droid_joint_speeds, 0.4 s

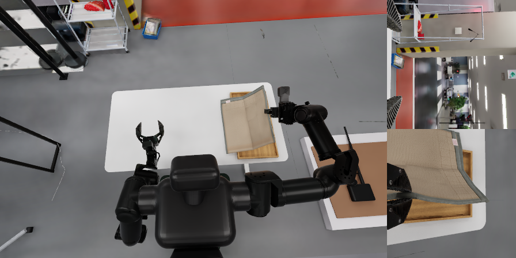R joints -34 -83 28 -101 -110 60 -29, 475 -458 213, 49 0 -87, 0 -100 0, 9. L joints 29 13 -5 -126 5 -2 17, 453 245 224, 99 9 4, 9 -100 -3, 94. Camera -17 -7 1255, 36 0 -93, -4 -100 -1

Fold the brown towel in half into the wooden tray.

[0.01, -0.05, 0.00, 0.13, 0.23, 0.04, 0.31, 1.00, 0.00, 0.00, 0.00, 0.00, 0.00, 0.00, 0.00, 0.00]
